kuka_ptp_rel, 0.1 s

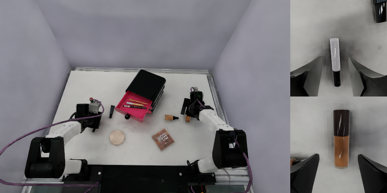R joints 3 89 52 -21 11 15, 351 -307 69, 55 -15 -82, -26 -97 0, 65. L joints 0 81 33 -9 8 11, 293 290 28, 55 -14 -82, -23 -97 1, 47. Camera -99 0 938, 55 -2 -84, 0 -100 3

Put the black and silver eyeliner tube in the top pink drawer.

R: GRIP(66.0)
L: PTP_REL {A1 0.00, A2 0.27, A3 -0.33, A4 0.66, A5 0.00, A6 0.00}
L: GRIP(47.8)
